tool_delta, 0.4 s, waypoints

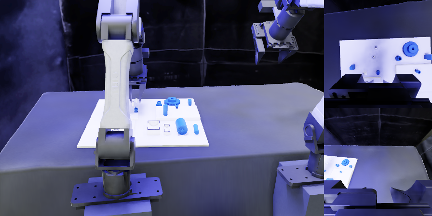R 346 233 966, -10 71 69, 99 1 14, 74. L -94 377 1003, 0 94 34, 100 0 -2, 28. Camera 441, 0 38 93, 100 0 0

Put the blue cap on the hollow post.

R500500500 L499498543500500500499
